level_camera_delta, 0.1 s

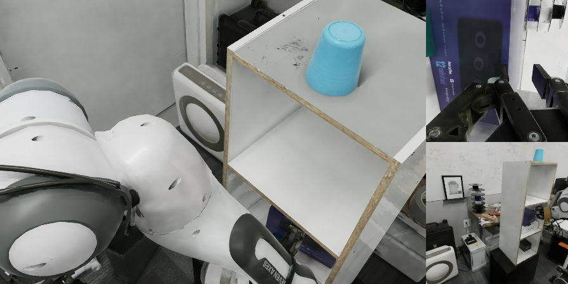R 193 849 441, 53 32 78, 18 -95 27, 34. Camera 745, 0 78 62, 100 0 0

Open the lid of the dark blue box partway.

R505504505499500501495
